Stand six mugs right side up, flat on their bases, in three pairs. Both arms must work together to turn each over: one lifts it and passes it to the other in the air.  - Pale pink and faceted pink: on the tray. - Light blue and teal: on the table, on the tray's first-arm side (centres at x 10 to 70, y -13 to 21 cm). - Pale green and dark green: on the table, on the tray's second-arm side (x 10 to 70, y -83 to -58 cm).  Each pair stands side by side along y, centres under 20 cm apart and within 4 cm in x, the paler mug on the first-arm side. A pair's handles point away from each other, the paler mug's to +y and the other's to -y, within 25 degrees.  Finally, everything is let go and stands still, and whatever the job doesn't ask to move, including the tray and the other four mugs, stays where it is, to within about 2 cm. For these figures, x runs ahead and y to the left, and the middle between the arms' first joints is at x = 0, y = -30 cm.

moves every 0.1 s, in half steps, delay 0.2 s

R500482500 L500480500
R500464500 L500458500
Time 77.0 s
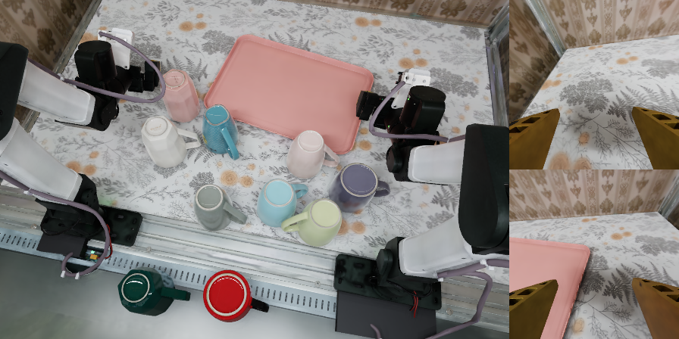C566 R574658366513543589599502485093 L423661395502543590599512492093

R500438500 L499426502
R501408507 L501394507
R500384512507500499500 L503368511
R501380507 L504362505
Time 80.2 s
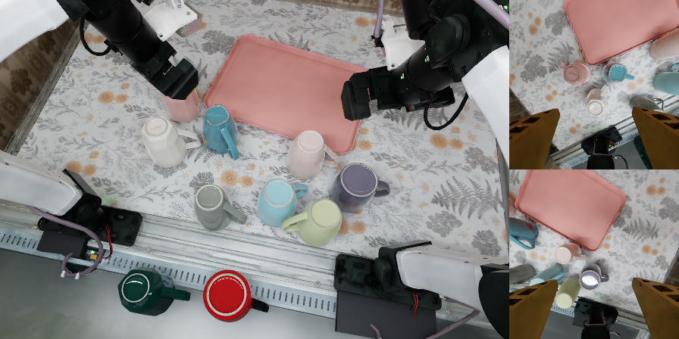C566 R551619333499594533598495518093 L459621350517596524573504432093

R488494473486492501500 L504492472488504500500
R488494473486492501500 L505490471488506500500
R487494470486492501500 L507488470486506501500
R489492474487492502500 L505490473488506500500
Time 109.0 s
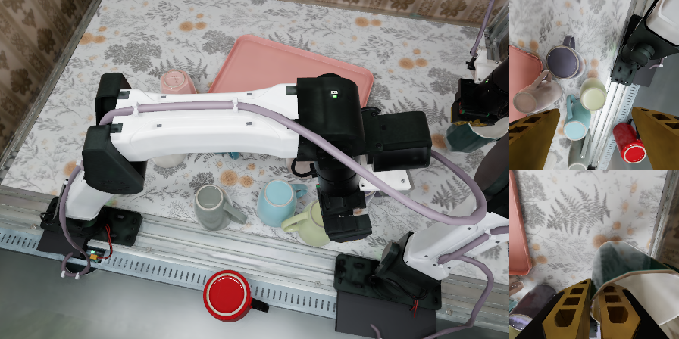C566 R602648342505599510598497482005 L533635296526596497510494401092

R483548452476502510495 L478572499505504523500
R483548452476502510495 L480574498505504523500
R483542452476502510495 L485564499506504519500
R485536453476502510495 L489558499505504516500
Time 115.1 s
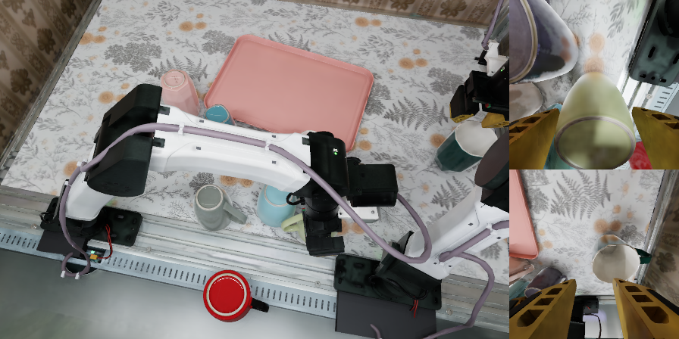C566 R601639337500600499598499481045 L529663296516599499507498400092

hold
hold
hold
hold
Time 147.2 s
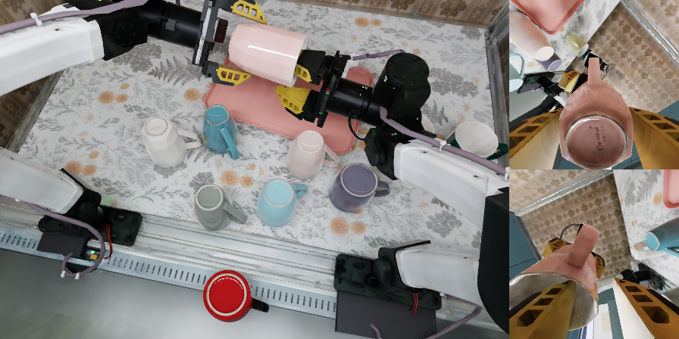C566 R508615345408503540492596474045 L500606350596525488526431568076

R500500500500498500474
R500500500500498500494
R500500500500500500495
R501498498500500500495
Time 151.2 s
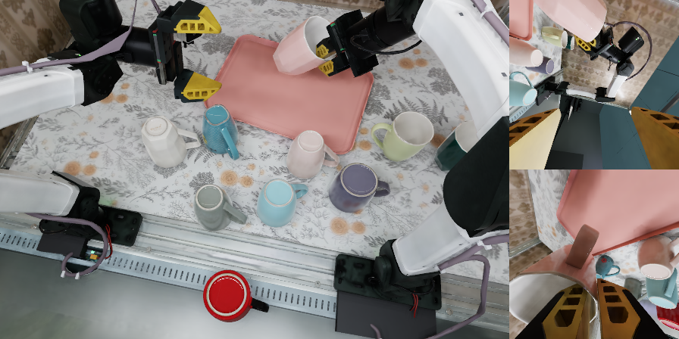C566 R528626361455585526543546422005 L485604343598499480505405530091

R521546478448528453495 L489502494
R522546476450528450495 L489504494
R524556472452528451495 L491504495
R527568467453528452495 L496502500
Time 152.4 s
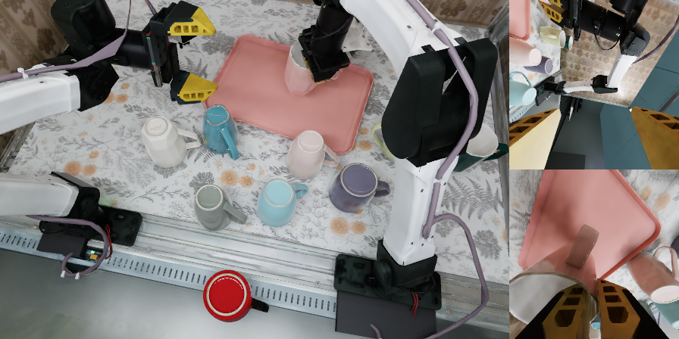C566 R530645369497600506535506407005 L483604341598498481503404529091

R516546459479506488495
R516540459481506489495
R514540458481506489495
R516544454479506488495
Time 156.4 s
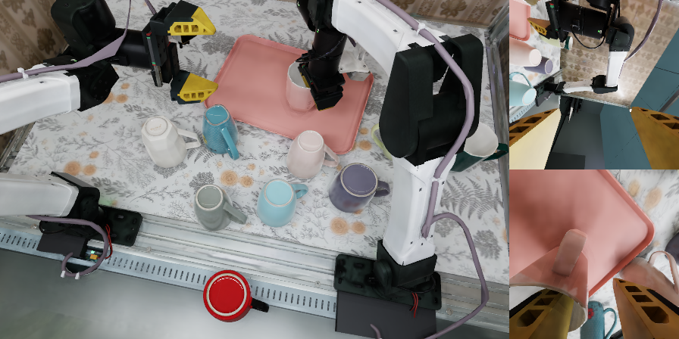C566 R531655364502600497532496405045 L484604342598498482503404529091

R496420461494492499500
R490428426489482496500
R482452399487474495500
R475456388493466496500
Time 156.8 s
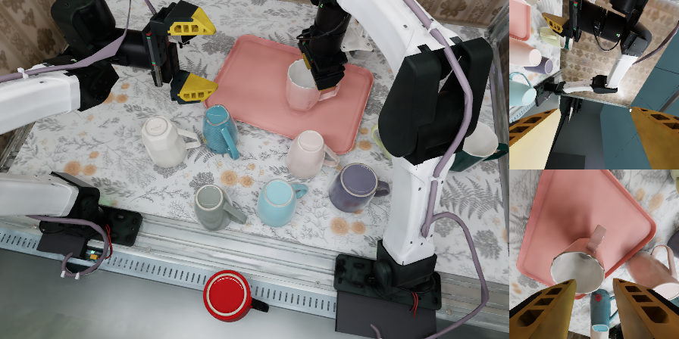C566 R530644367500600502533502406045 L484604342598498482503404529091

R480458391498466499500
R481464396502466501500
R481472405502466501500
R482480420504470502500
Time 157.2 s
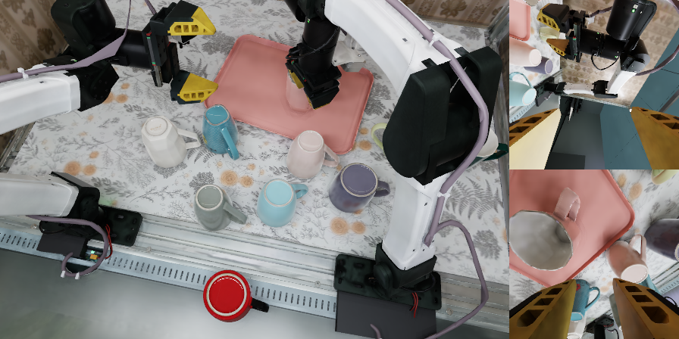C566 R524641352502600497547496412045 L484604342598498482503404529091

R477480426507468504500
R475482425507466504500
R481480439508472507500
R480480437508472507500
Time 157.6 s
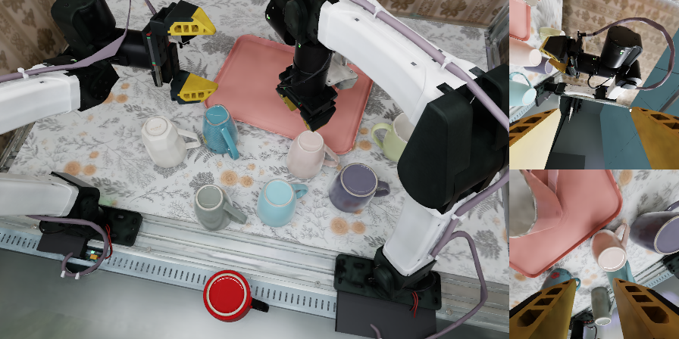C566 R521641340504600495558493419045 L484604342598498482503404529091

R477482433508472507500
R476484423506468506500
R472484421506468506500
R478484428506470506500
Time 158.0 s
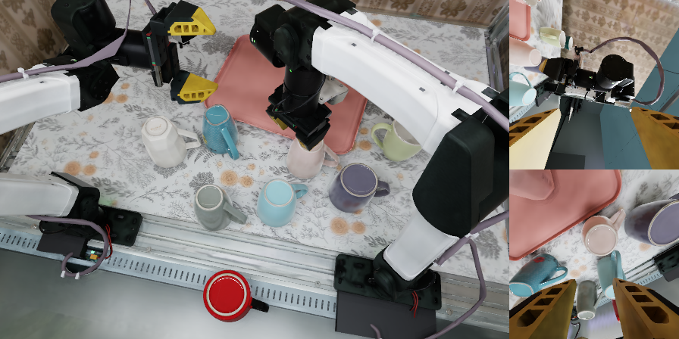C566 R516640328505600496570494429045 L484604342598498482503404529091

R481486435506474506500
R482488440506476506500
R486488447505480507500
R494488465505486507500
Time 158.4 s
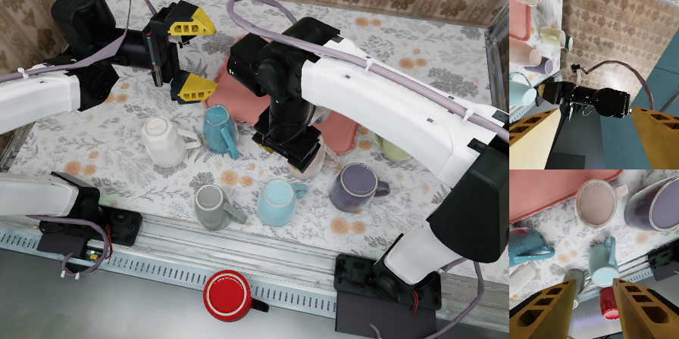C566 R511640317505600497581494441045 L484604342598498482503404529091

R497490469505490507500
R497494471505490507500
R497496471504490505500
R498498478503494506500
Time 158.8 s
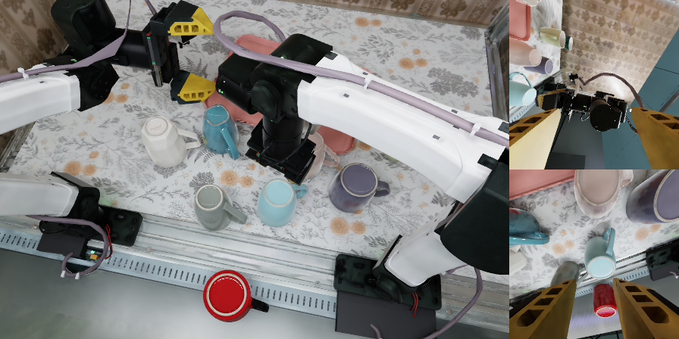C566 R509640311505600497585495447045 L484604342598498482503404529091

R500502487505496507500
R502504488505498507500
R501504489505498507500
R500504491505498507500
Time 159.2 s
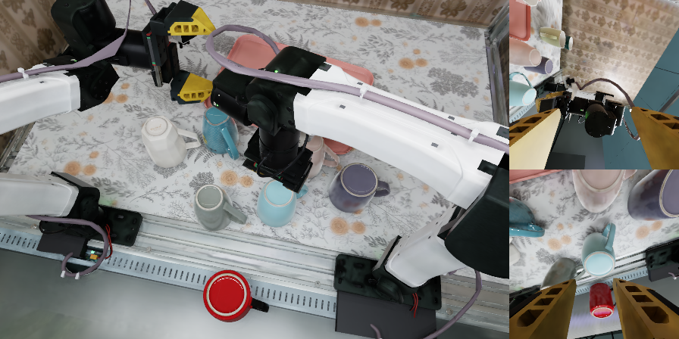C566 R508641308505600497587494451045 L484604342598498482503404529091

R501504494505500507500
R503500495505500507500
R502494496505500507500
R502490496505500507500
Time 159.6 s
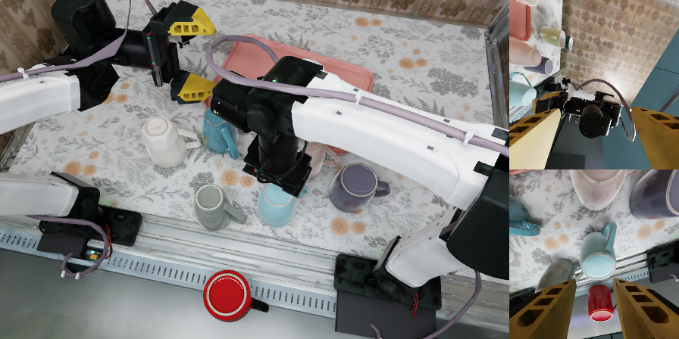C566 R508644307506600497588494452045 L484604342598498482503404529091

R503488495505500507500
R503490495505500507500
R504488493505500507500
R503490495504500505500
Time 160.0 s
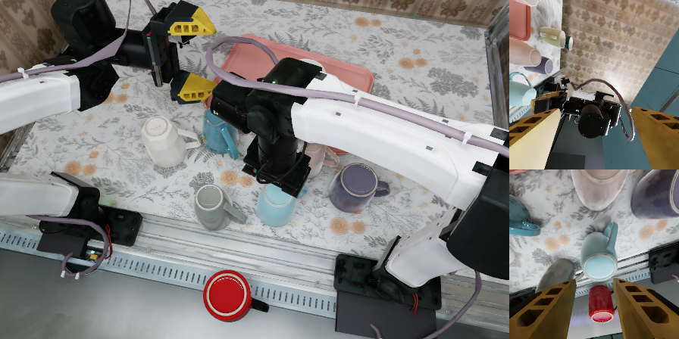C566 R508645307505600498588495452045 L484604342598498482503404529091

R501494498
hold
hold
hold
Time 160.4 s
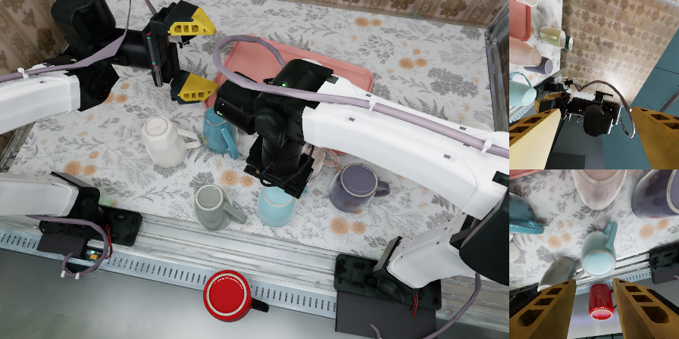C566 R508643307502600500588498452045 L484604342598498482503404529091

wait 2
R502502501500500500540
R502502501500500500540
R500500500500500500530
R500498500500500500509
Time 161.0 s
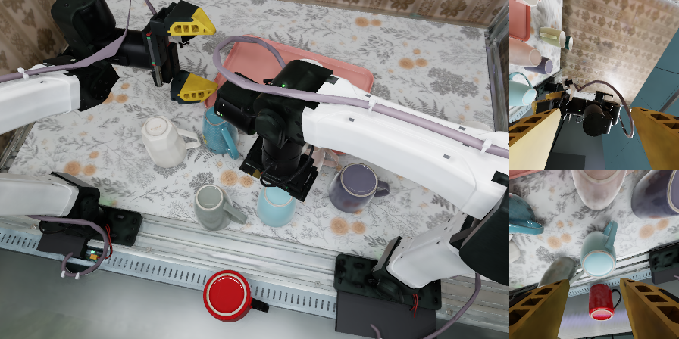C566 R508643306502600500588498452062 L484604342598498482503404529091

R499498502500500500505
hold
hold
hold
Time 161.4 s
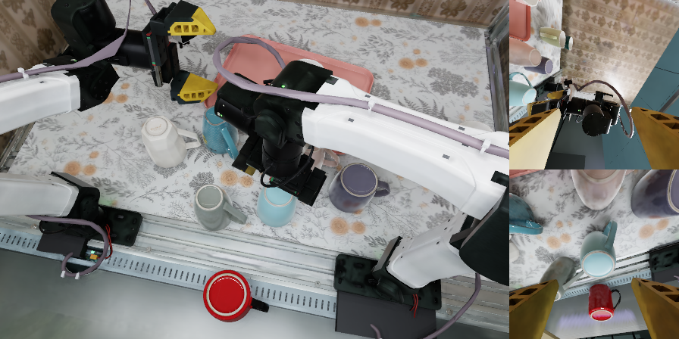C566 R508643306502600499588498452092 L484604342598498482503404529091

R505514498500502500500
R512530495500506500500
R512546495500506500500
R506552497502506501500
R498548504504504505500
R494546506503504506500
R493530508503502506500
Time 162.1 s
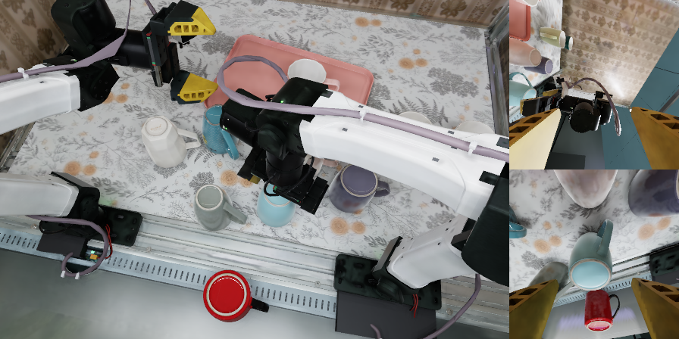C566 R511651305505600498587495451092 L484604342598498482503404529091

R492526507504502505500
R492524507
R496526503
R498526504
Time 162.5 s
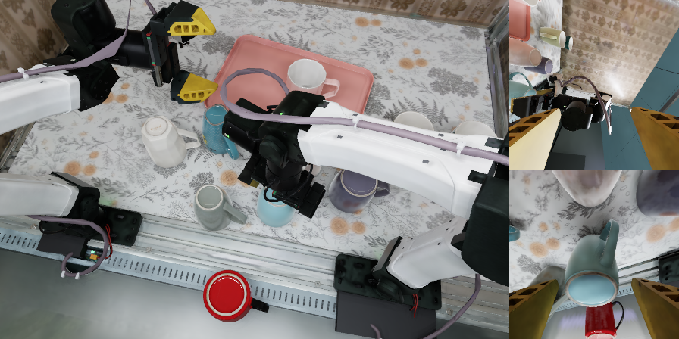C566 R510655305503600499587497450092 L484604342598498482503404529091

R499526502
R501526503
R502528501
R502530501
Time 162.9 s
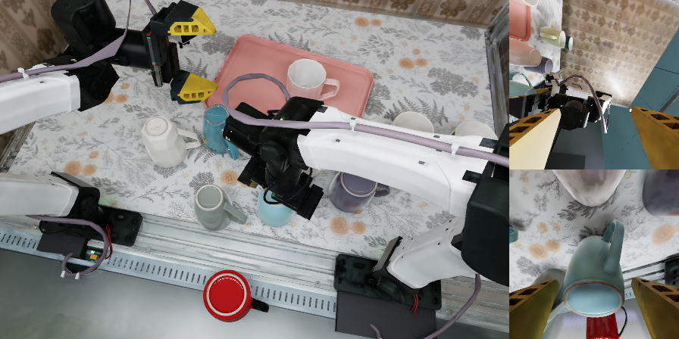C566 R510658306502600500586499450092 L484604342598498482503404529091

R502528501
R502524501
R503520499
R504518500
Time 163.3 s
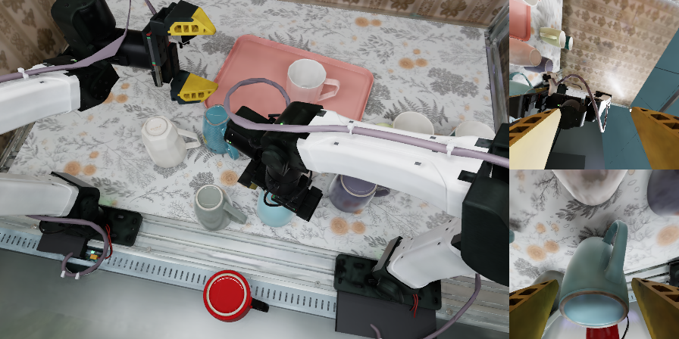C566 R509660306501600501586500450092 L484604342598498482503404529091

R505516498
R505516498
R505514498
R503508499
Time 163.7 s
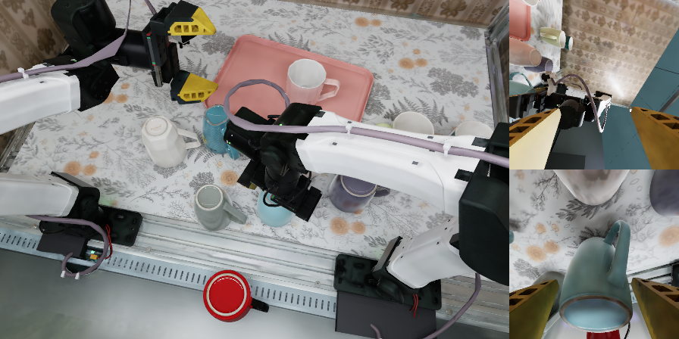C566 R509661306501600501586500450092 L484604342598498482503404529091

hold
hold
hold
R500500500500500500460 L493502501500500500460
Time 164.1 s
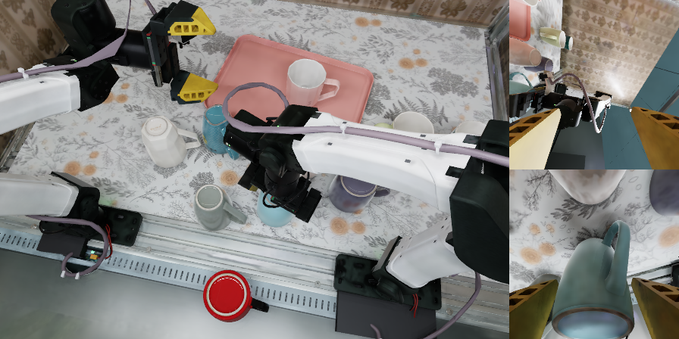C566 R510662306502600500586498450092 L484604342598498482503404529091

R500500500500500500460 L486504501500500500460
R501500498500500500460 L484506500500502500474
R501500498500500500460 L486506497500504500495
R500480500500500500460 L496502491
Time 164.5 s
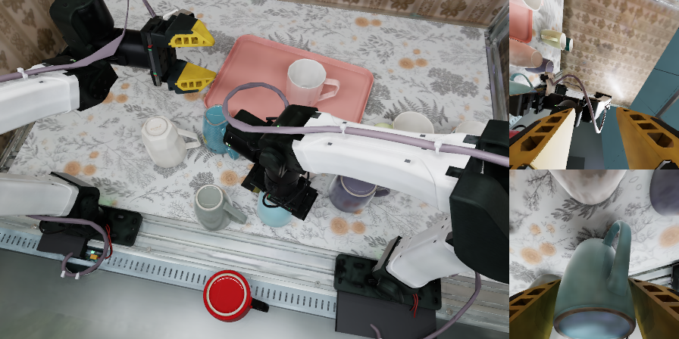C566 R510663306502600500586498449077 L483604343599498484503405530050

R500460500 L505500487501506498500
R500430500 L511498488503506499500
R499400502499500502490 L516498488
R499412502 L513496489
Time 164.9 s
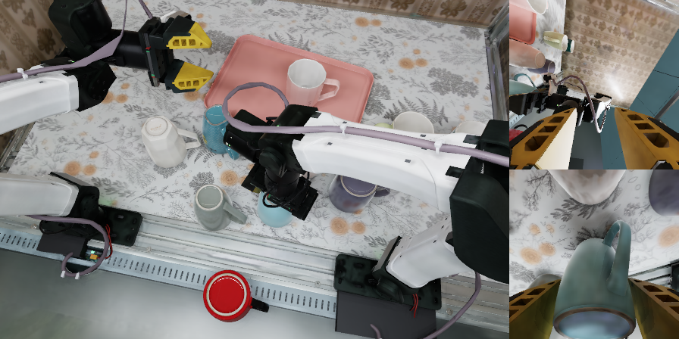C566 R510662305503600500586498449077 L482605344599498484503405531047

R504408500501498510490 L509494491
R513404498500498513490 L507494495
R511396501502498517490 L506494497
R500390509507496533490 L506494497
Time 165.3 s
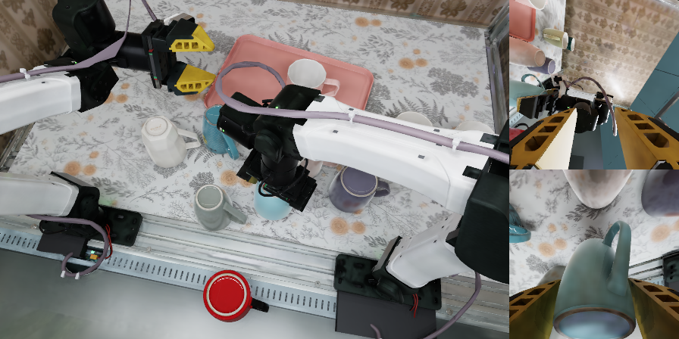C566 R508654307502600500586498449077 L483606342598498482504405531047

R496398511507492545490 L506494497
R494404515507490554490 L505492496
R487406520510488558490 L503492499
R474410522514486562490 L502492501
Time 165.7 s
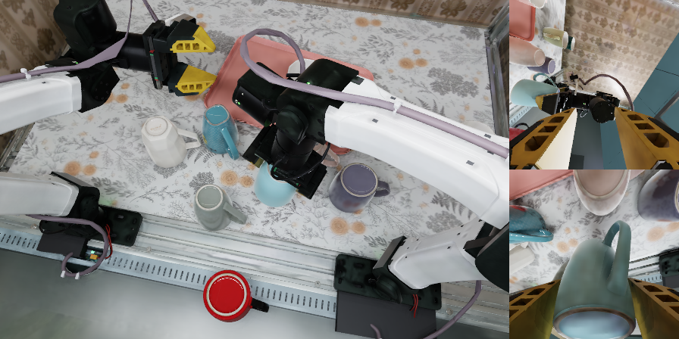C566 R510642311491599504584510447077 L483606342598498481504405530047

R467412523515484568490 L500492500
R460414528520484572490 L500492500
R459416530522484573490 L500494500
R456418531524484572490 L500494500
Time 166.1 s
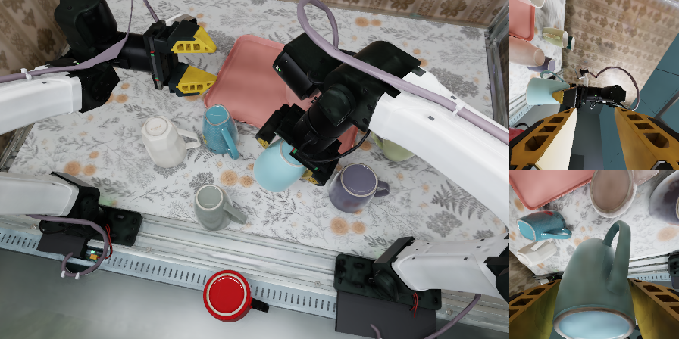C566 R512635314473596505580526446077 L483606342598498481504405530047

R452414533528482574490 L500494500
R450410537531482576490 L500494500
R450406537535482578490 L500494500
R449404538537482579490
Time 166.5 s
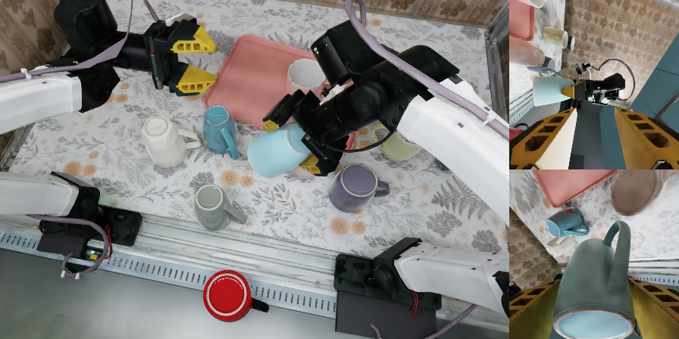C566 R511631319451587509571546446077 L483606342598498481504405530047

R449400538538482580490
R449396538543482580490
R452392538544482581490
R455388537544484581490
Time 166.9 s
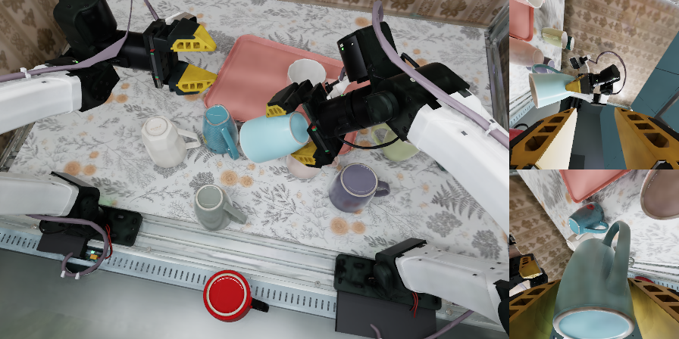C566 R508629325429569514553566447077 L483605342598498481504405530047

R458384534547484580490
R464384524545484563490
R469382519547482560490
R473382517547482555490
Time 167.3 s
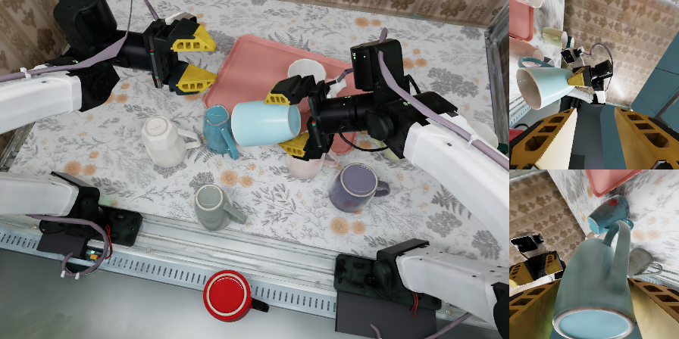C566 R505629331414547520532580449077 L483605342598498481504405530047

R477398513544484549490
R479408509540484544490
R481410510541484543490
R485412507542484539490
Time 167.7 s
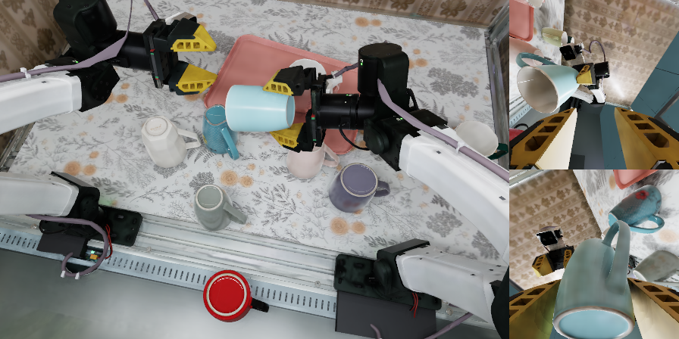C566 R503624334407529523516588455077 L483605342598498481504405530047

R488412505542486536490
R490410501543486535490
R492414493542486527490
R494418490540488522490
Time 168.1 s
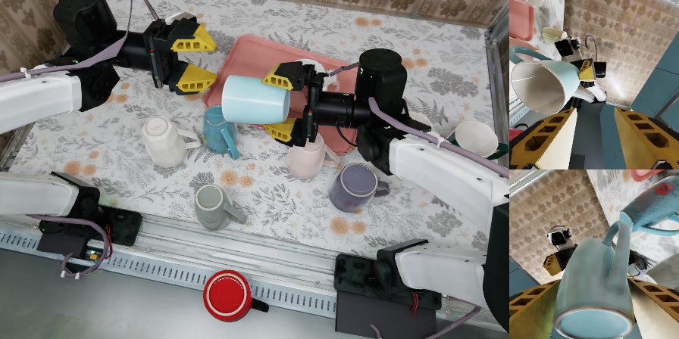C566 R501623338405517524505590456077 L483605342598498481504405530047

R497424485539488517490
R497430485536488513490
R497438485533488511490
R499440486531488510490
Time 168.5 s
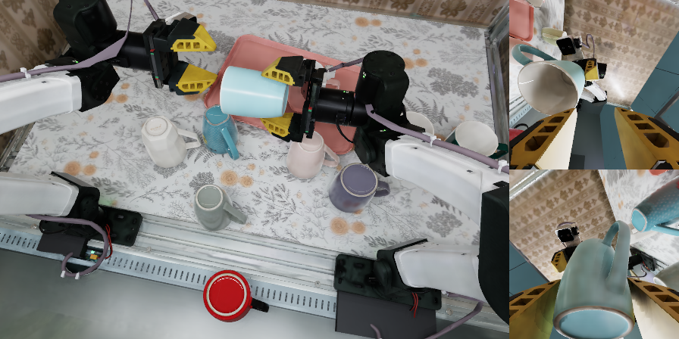C566 R500620339404511525500592460077 L483605342598498481504405530047

R498444487531490510490
R499448493527494508490
R500456496524496506490
R501464498518500505490
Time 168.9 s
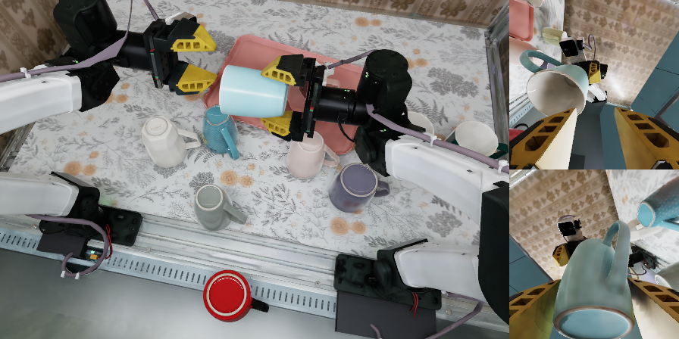C566 R500618337403508521499593463077 L483605342598498481504405530047

R502470501514502503490
R501476503510502503490
R500484504506502501490
R499494506
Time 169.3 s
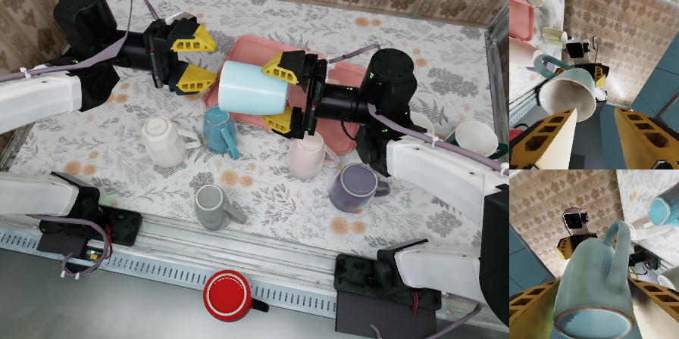C566 R500614336402504520498596471077 L483605342598498481504405530047

R500500504
R500504504
R500504504
R501504503
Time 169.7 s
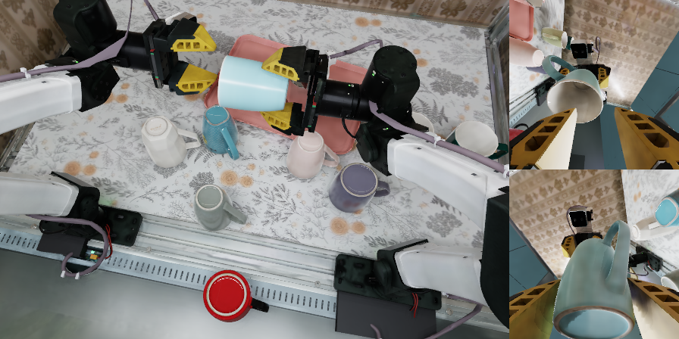C566 R500612336402502520497596473077 L483605342598498481504405530047

R499504502
R499504502
R499504502
R499504502
R499504502
R499506502
R499504502 L514494496
R499504502 L525486491
R499504502 L534486491
L533496498
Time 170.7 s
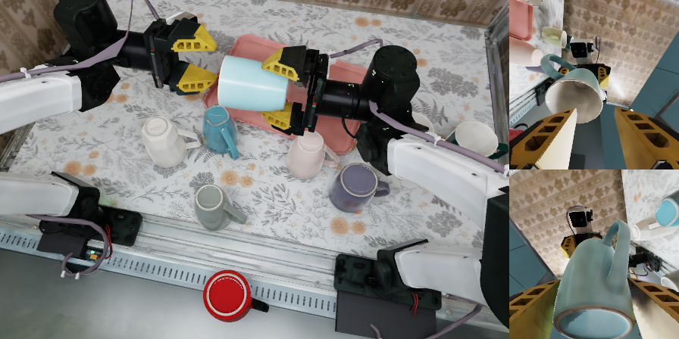C566 R500612336402502520497596474077 L484605342598498481504404529047

L524508506494492503500
L522514510491492504500
L521516512491492504500
L522516510491494504500
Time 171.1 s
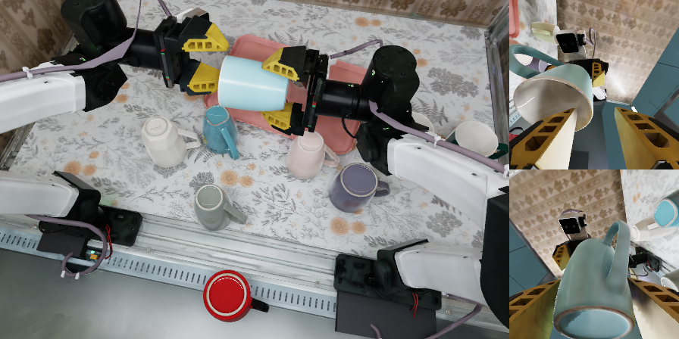C566 R500612337402503520497596473077 L489601339598497478502403526047

L523516512493496505500
L523518512493496505500
L522520514493496505500
L517524514490494506500
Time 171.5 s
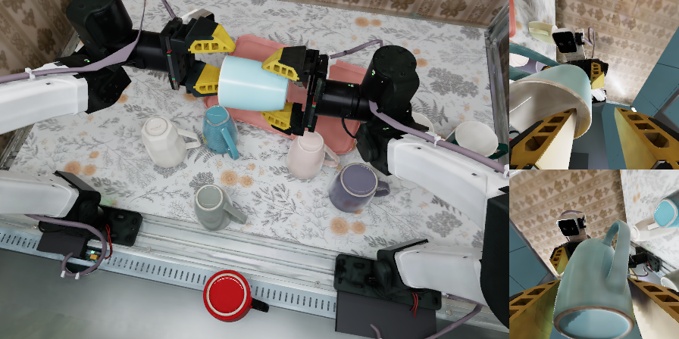C566 R500612337402503520497596473077 L491601338598496479502403526047

L512522516492494507500
L509522516492496507500
L507522515492496507500
L507524513492496507500
